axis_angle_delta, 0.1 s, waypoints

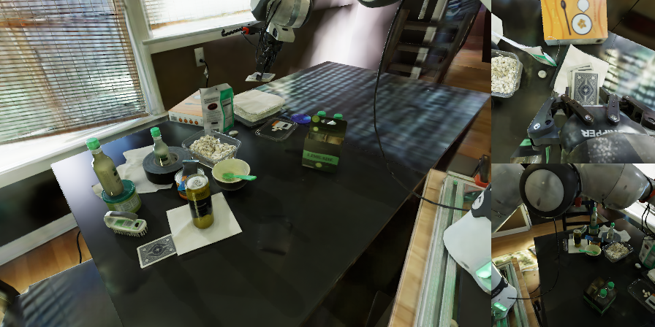R 750 -355 201, 31 4 -95, 19 -98 2, 74. Camera 190 486 526, 50 -63 -60, -80 -60 -4

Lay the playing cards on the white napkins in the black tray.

position: 2.6 -1.6 -5.8; rotation: 0.19 -0.23 -0.96 6.8; gripper: 3.4
